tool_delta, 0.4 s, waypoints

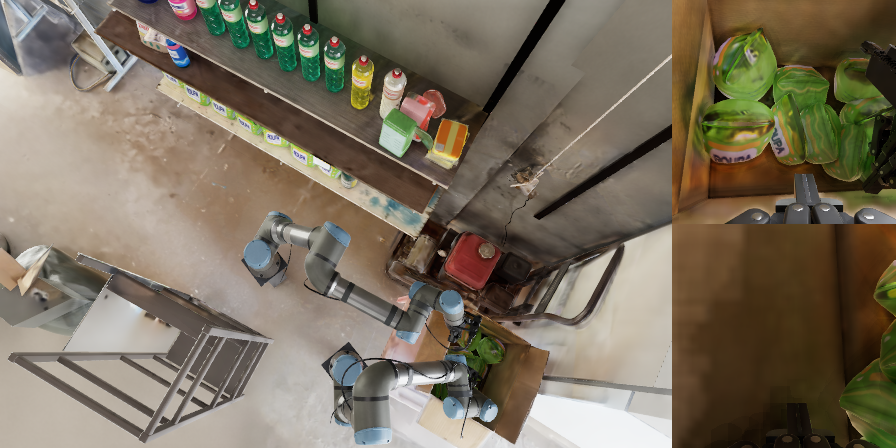R 419 1980 -83, -41 78 47, 69 61 -39, 1. L 485 1828 43, 30 88 -37, -47 -20 -86, 0. Camera 2099, 0 96 26, 100 0 0

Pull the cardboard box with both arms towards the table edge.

R500474515500500500499 L474495482500500500500
